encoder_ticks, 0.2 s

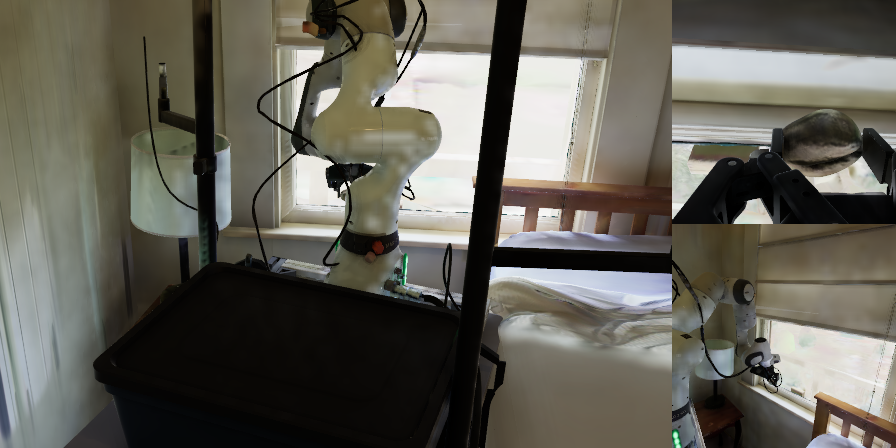R joints 29 40 -1 -125 29 190 -20, 571 242 28, 38 12 -92, -33 94 -2, 61. Camera -1393 -417 872, 86 31 -41, 35 -94 3
2383,2506,2038,625,2380,4212,1826,61

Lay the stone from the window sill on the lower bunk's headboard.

2424,2377,1998,525,2393,4156,1825,20
